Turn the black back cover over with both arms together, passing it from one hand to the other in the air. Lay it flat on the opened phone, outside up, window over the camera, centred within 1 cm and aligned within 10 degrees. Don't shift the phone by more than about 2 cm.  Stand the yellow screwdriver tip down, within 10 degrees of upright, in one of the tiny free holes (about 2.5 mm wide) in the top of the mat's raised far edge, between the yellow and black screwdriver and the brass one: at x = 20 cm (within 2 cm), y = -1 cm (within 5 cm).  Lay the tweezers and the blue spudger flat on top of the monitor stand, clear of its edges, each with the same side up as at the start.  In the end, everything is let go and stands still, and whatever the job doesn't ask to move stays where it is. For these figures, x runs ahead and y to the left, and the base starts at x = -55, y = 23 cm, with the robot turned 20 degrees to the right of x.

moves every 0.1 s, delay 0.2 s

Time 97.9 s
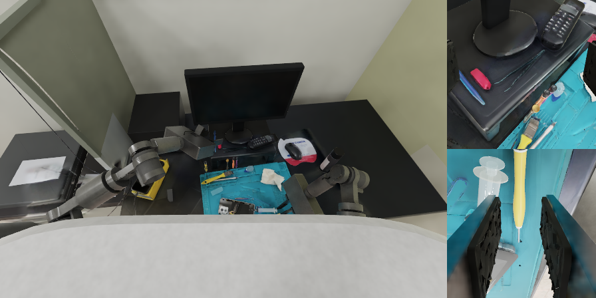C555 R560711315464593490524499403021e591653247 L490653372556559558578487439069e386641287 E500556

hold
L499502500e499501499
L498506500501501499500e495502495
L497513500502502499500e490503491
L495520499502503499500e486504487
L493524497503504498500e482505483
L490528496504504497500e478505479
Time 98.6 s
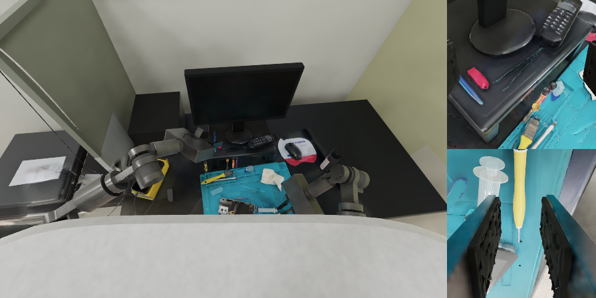C555 R560711315464593490524499403021e591653247 L489657372559557558576487436069e382642284 E500556

L487531493504504497500e476505476
L484533490505504497500e474504474
L481533488506505497500e472502473
L478533485506505498500e472500473
L476530482506505497500e473499473
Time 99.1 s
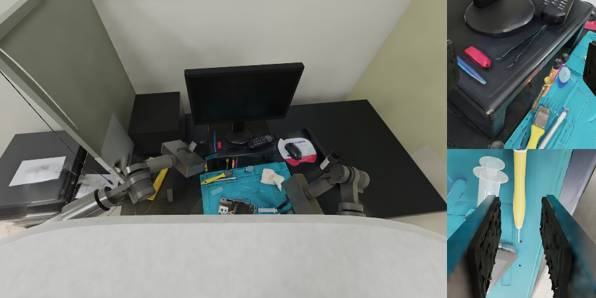C555 R560711315464593490524499403021e591653247 L483672368566548557569489429069e370644272 E500556

L474528480506505497500e473497473
L473525479506504497500e474495475
L474521478506504498500e476494477
L475518478506503498500e479494479
L477514481505502498500e482494482
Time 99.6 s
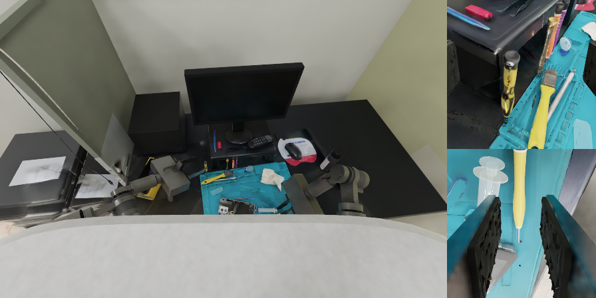C555 R560711315464593490524499403021e591653247 L470687358574537556562495422069e356643258 E500556

L481511483504503499500e485494487
L486507487502502499500e488495492
L492504493e494497495
L497502497e498499498
hold
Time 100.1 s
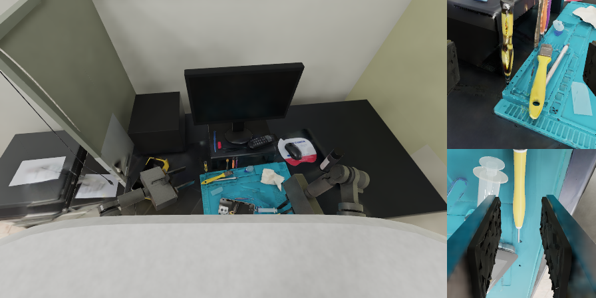C555 R560711315464593490524499403021e591653247 L460693349577532555558500419069e348640251 E500556

hold
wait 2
R488510498500501500500e493500494
R466527493500503500500e479499484
R462528492e477498484
R480513493e488499491
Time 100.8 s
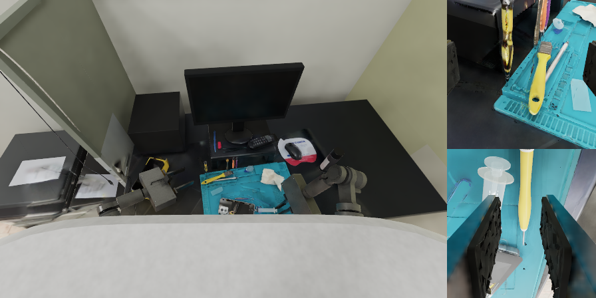C555 R557714315465593491523500403021e589653247 L460693349577532555558499419069e348640250 E500556

R496502498
hold
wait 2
R500506501
R500511502
R499510502
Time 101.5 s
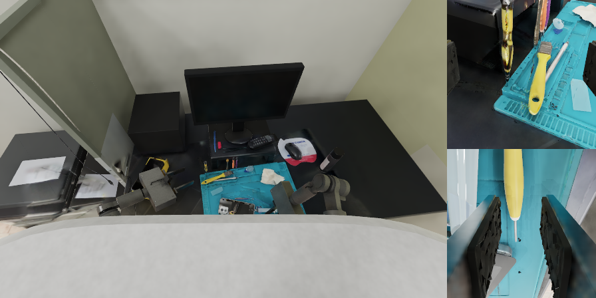C555 R549720312464593491522499403021e584653242 L460693349577532555558499419069e348640250 E500556

R500507501
R504503498
R506501497
R507501496
R506500497
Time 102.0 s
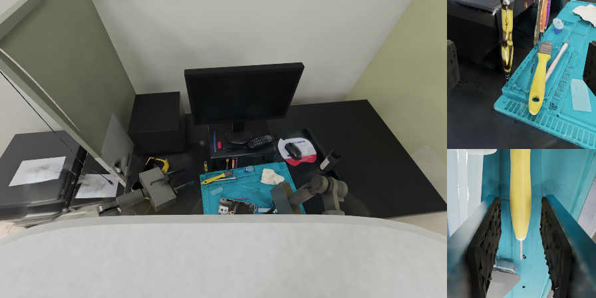C555 R550723313464593491522499402021e584653242 L460693349577532555558499419069e348640250 E500556

R505500497
R503500498
R503500499
R504500500
R505500500
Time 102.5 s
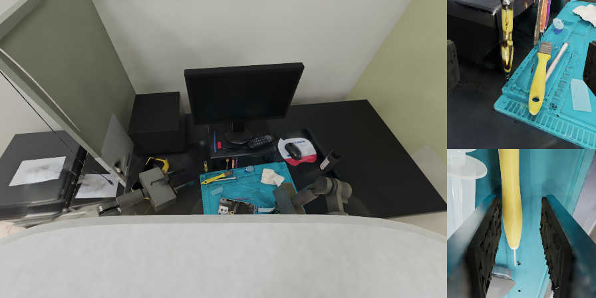C555 R552723312464593492522499402021e586653241 L460693349577532555558499419069e348640250 E500556

R505500500
R504500500
R503500500
R503500500
R503500500
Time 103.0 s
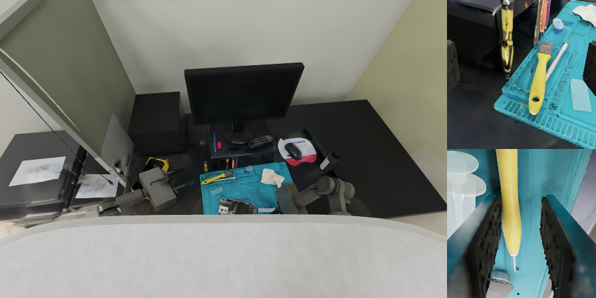C555 R554723312464593491522499402021e587653241 L460693349577532555558499419069e348640250 E500556

R504501500
R504500500
R503500500
R503500500
R503500499
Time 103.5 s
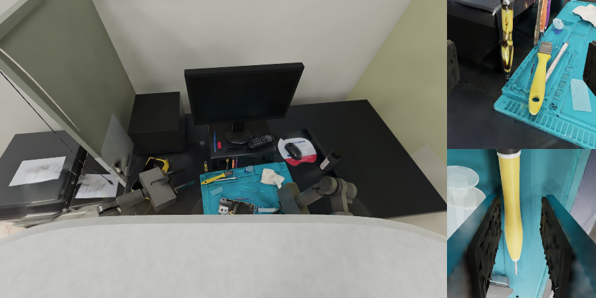C555 R556723312464593492522499402021e588653241 L460693349577532555558499419069e348640250 E500556

R503500500
R503500500
hold
hold
hold
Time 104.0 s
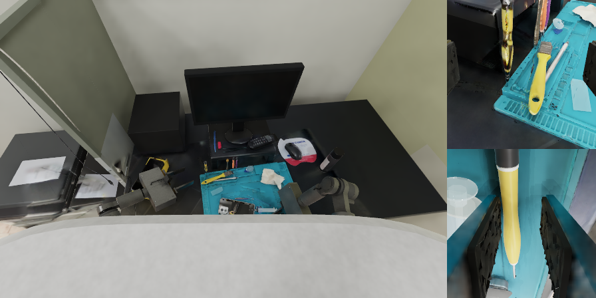C555 R558724312464593491522499402021e589654241 L460693349577532555558499419069e348640250 E500556

hold
R498501500
R497502500
R499501499500500500494
R500501500500500500494
R500501500500500500490
R500500500500500500491
R500500500500500500494
R500500500500500500495
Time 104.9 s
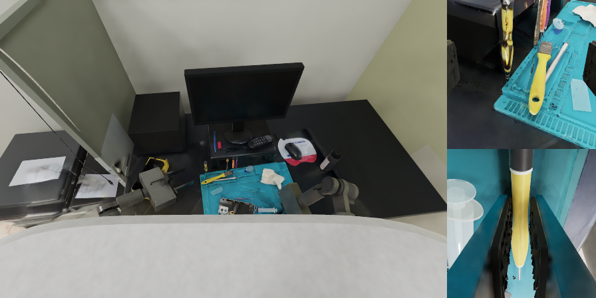C555 R558724312464593491522499402009e589654241 L460693349577532555558499419069e348640250 E500556

R500500500500500500495
R500494500500500500504
R500488500
R500486500
R500486500
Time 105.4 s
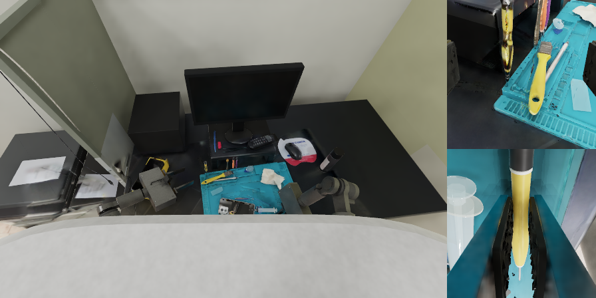C555 R558723311464593491522499402008e589654241 L460693349577532555558499419069e348640250 E500556

R500489500
R500495500
hold
hold
hold
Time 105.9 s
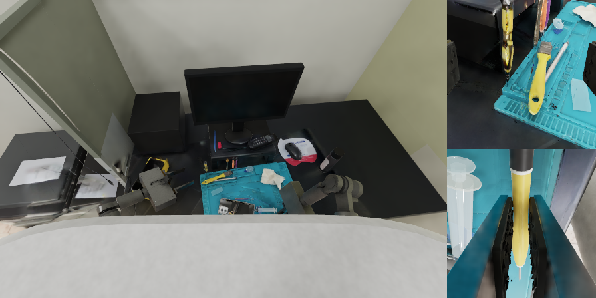C555 R558718310465593491522499403008e588653241 L460693349577532555558499419069e348640250 E500556

R494498499502498499500e495500496
R479494497507492497500e482498487
R462485495514486494500e466495476
R449471495519482492500e455491467
R442455498522482493500e449486464
R444442503524484494500e449481464
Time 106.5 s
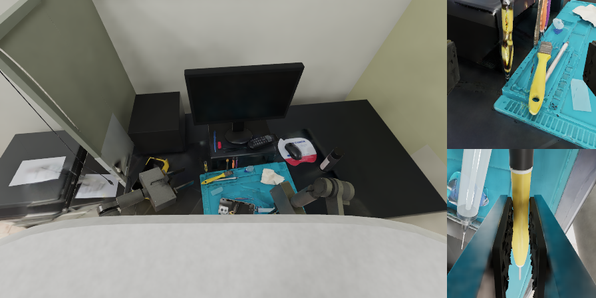C555 R547712311472596501537512408008e579652234 L460693349577532555558499419069e348640250 E500556

R453436506523488495500e454479467
R467442505518492497500e464481475
R482463503511496498500e478487486
R493486501504499499500e491495495
R498498500
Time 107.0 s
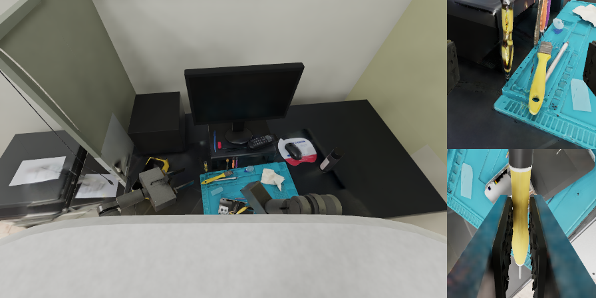C555 R523683313476592532559540430008e557643218 L460693349577532555558499419069e348640250 E500556

hold
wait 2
R499501504501499499500e501501503
R494504515504498496500e503504508
R487508528509496493500e506507515
R481510540513493489500e510510521
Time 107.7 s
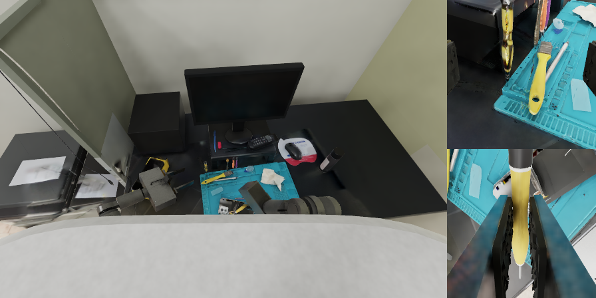C555 R521682314478591535561541432008e556643218 L460693349577532555558499419069e348640250 E500556

R476511549517490486500e512511528
R472509555522488484500e516512532
R468509556525485482500e518512536
R465508555527482480500e519510539
R465508551528480480500e519508541
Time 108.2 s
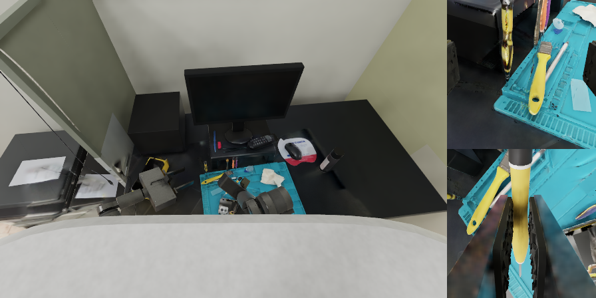C555 R508688338490579560581541459008e562647231 L460693349577532555558499419069e348640250 E500556

R467511545526478480500e520506540
R471514537523477481500e519503538
R478516530520479483500e518501534
R486518523516482485500e515500529
R491516516511486488500e511499522
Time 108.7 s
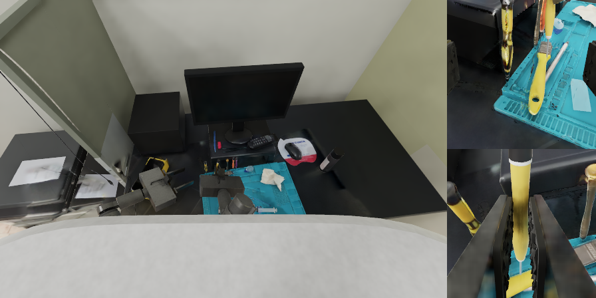C555 R490694361482547586598517511008e571651251 L460693349577532555558499419069e348640250 E500556

R496510509506492493500e506499513
R499503504502497497500e502499505
hold
hold
hold
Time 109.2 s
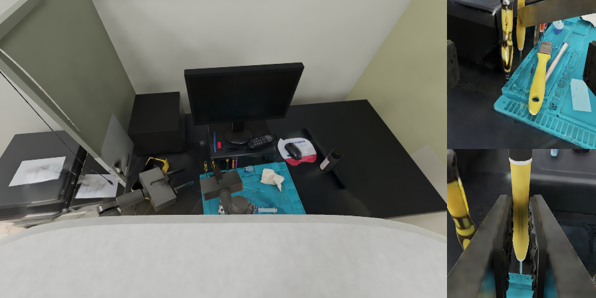C555 R487700367473538589596499529008e575651260 L460693349577532555558499419069e348640250 E500556

hold
R502502500e500500498
R506506501e501501495
R507507502e502501495
R505504501e501501498
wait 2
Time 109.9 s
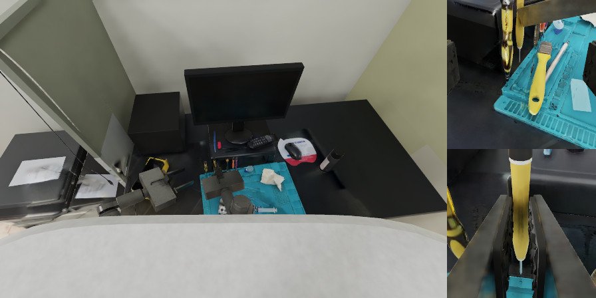C555 R488701368473537589596499530008e576651259 L460693349577532555558499419069e348640250 E500556

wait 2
R499501499e499500499
R499503496e497500496
R499503496e498500496
R500502498e499500499
hold
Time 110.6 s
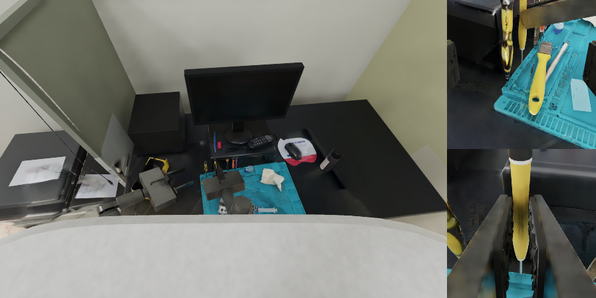C555 R489702368473538589596499529008e576651258 L460693349577532555558499419069e348640250 E500556

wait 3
R499500500e498500499
R498501500e496499499
R497501499e496499499
Re497500499
hold
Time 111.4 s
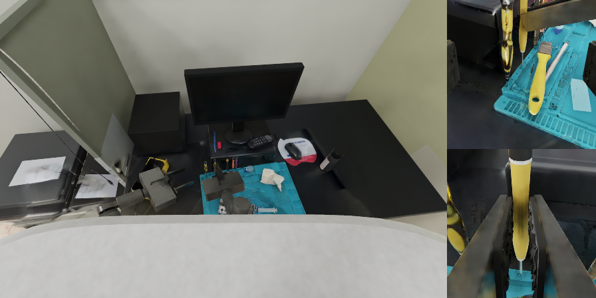C555 R489703367473538589596499529008e575651258 L460693349577532555558499419069e348640250 E500556

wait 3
R500500501e499500500
R501501501e499500499
Re499500499
Re499500500
hold
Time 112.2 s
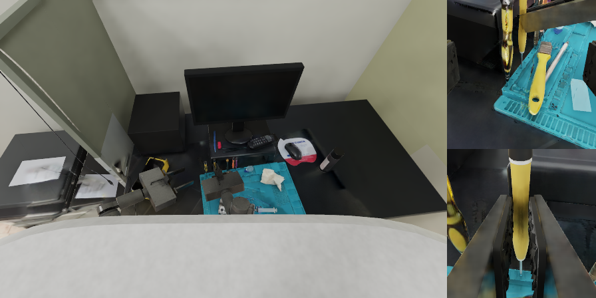C555 R488703367473538589596499529008e574651257 L460693349577532555558499419069e348640250 E500556

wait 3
R500502501e499500500
R500505500e497499500
R500505500e498500499
R500502500e498500500
hold
hold
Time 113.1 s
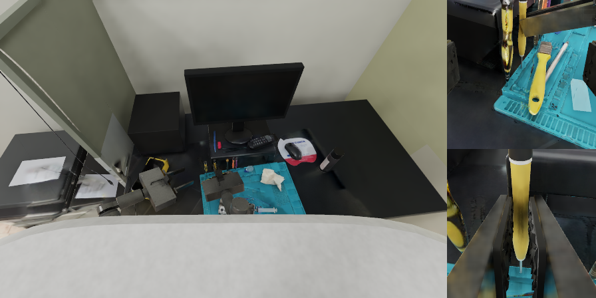C555 R488704367473538589596499529008e574651257 L460693349577532555558499419070e348640250 E500556

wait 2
R500502500
R500504500
R500502500500500500525
R500500500500500500525
R500500500500500500509
hold
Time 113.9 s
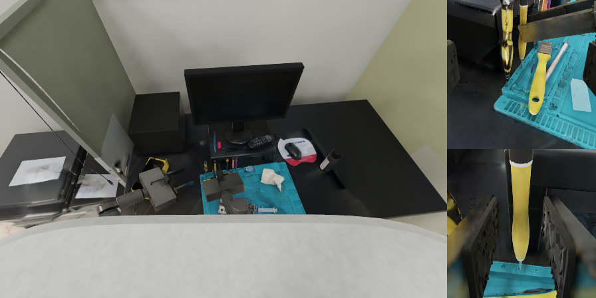C555 R489706367473538589596499529028e573651257 L460693349577532555558499419070e348640250 E500556

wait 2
R501499496
R502498493
R503498492
R503498493
R502499494
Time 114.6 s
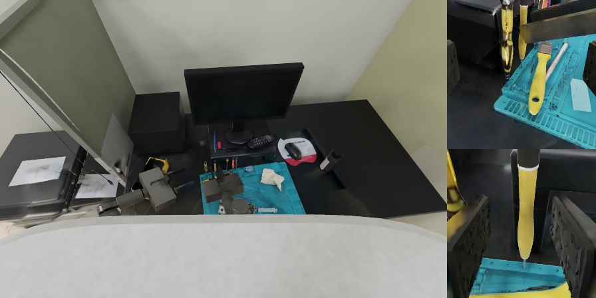C555 R488704366473537589596499529033e574651255 L460693349577532555558499419070e348640250 E500556

R502499494
R502499495
R502499495
R501499496
R501499496
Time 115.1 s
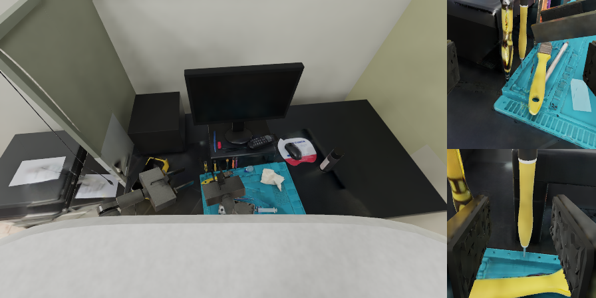C555 R489703362473537589596499530033e576652253 L460693349577532555558499419070e348640250 E500556

R501499497
R501500497
R501500498
R501495498
R501489497
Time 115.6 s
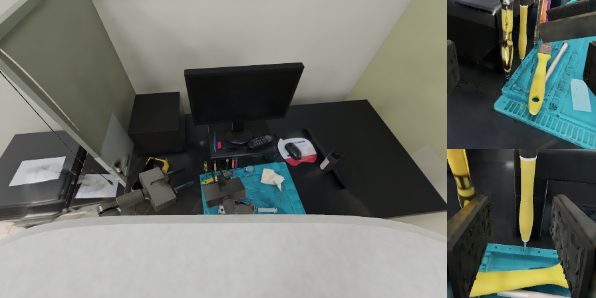C555 R490703360473537589596499530033e577653251 L460693349577532555558499419070e348640250 E500556

R501493498
hold
hold
hold
R502495492e503501493
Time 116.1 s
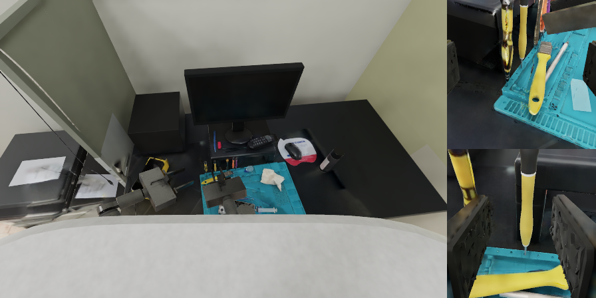C555 R490700360473537589595499530033e578653249 L460693349577532555558499419070e348640250 E500556

R506483476e511504478
R510475465e517505468
R510481470e514503474
R505494487e506501489
R501500497
hold
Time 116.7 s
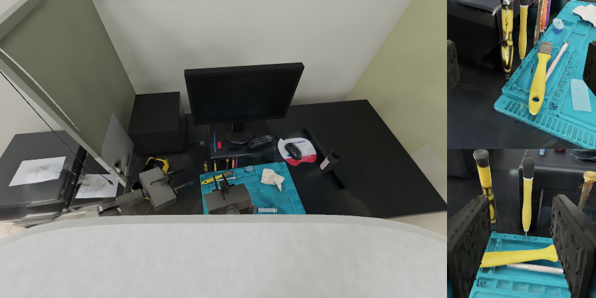C555 R493692347473538588595500530033e584655239 L460693349577532555558499419070e348640250 E500556

hold
hold
hold
hold
hold
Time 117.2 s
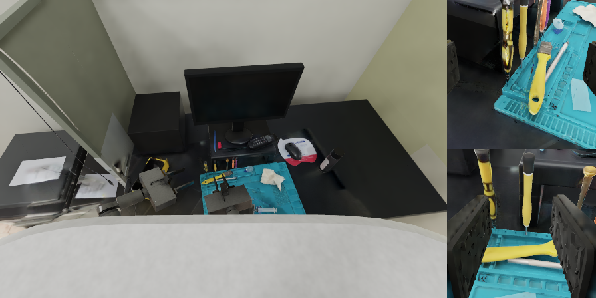C555 R493692346473538588595500530033e584655238 L460693349577532555558499419070e348640250 E500556

hold
hold
hold
hold
hold
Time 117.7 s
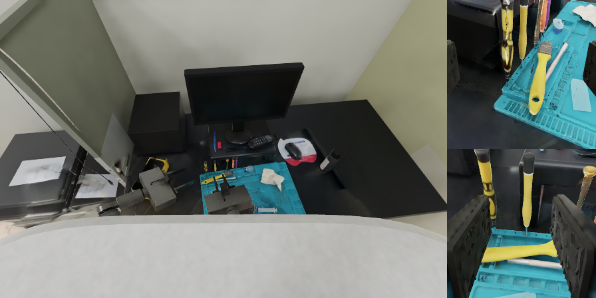C555 R493692346473538588595500530033e584655238 L460693349577532555558499419070e348640250 E500556

hold
hold
hold
hold
hold
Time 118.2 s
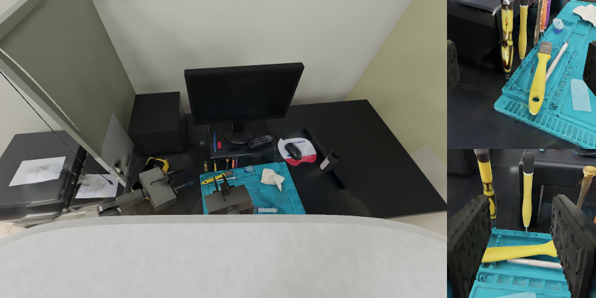C555 R493692346473538588595500530033e584655238 L460693349577532555558499419070e348640250 E500556

done
